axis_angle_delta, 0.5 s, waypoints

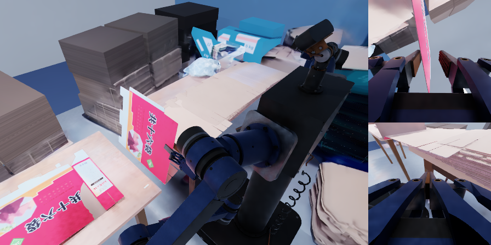R 246 -202 39, 61 62 -50, 71 -70 0, 0. L 303 285 222, 100 -3 6, 0 92 38, 34. Camera -173 690 887, 53 -55 -65, -71 -70 0

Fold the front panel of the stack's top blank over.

right position: -0.1 0.1 0.1; rotation: 0.33 0.82 0.46 0.2
left position: -0.1 -6.2 -7.7; rotation: 0.99 0.12 0.06 26.3; gripper: 3.6
